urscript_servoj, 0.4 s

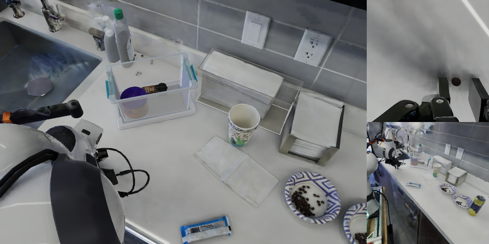R joints 67 24 -2 -137 3 181 -4, 247 531 14, 15 32 -94, -91 41 -1, 23. Camera 156 31 851, 40 40 -83, 71 -71 0
servoj([1.1727, 0.4110, -0.0295, -2.3857, 0.0543, 3.1670, -0.0629])
rq_move(189)

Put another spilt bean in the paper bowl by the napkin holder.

servoj([1.1758, 0.4054, -0.0358, -2.3912, 0.0506, 3.1586, -0.0635])
rq_move(255)
